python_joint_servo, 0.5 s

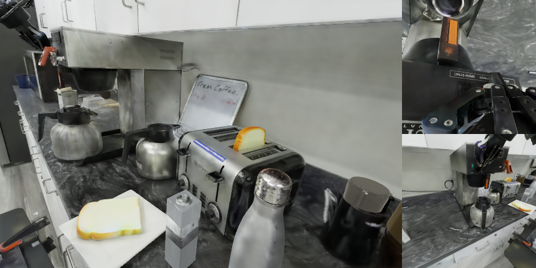R joints -4 -43 52 -138 14 142 30, 362 393 355, 62 10 -78, -16 99 0, 0. Camera 123 -470 387, 74 57 -35, 63 -77 9
arm.servo_j([-0.073, -0.751, 0.904, -2.409, 0.239, 2.485, 0.530])
arm.gripper.move(0.000)

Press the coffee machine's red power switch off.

arm.servo_j([-0.069, -0.752, 0.907, -2.408, 0.239, 2.483, 0.534])
arm.gripper.move(0.019)
